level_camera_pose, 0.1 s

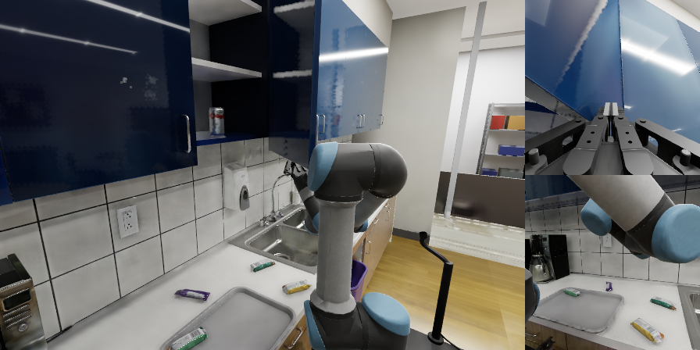R 110 150 991, -34 -70 62, 87 0 49, 1. Camera 727, 0 23 97, 100 0 0
R528537498466430562587500549001

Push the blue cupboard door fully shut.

R522537496463430561585500552000
